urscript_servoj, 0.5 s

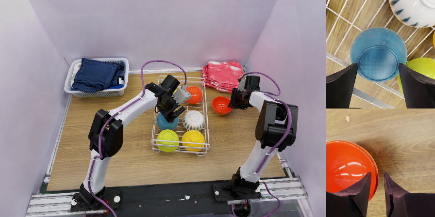R joints -15 108 70 -17 -10 -1, 432 -392 52, 58 2 -81, -15 -98 -14, 22. L joints -42 124 109 -50 8 18, 356 -32 107, 22 -38 -90, -88 -47 -1, 71. Camera -134 25 896, 56 -3 -83, -6 -100 0
servoj([-0.2687, 1.8910, 1.2171, -0.2940, -0.1717, -0.0217]) # right
rq_move(189) # right
servoj([-0.7376, 2.1587, 1.9016, -0.8792, 0.1398, 0.3084]) # left
rq_move(43) # left

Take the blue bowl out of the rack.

servoj([-0.2662, 1.8851, 1.2224, -0.3121, -0.1670, -0.0233]) # right
rq_move(185) # right
servoj([-0.7376, 2.1689, 1.8990, -0.8910, 0.1385, 0.3084]) # left
rq_move(166) # left
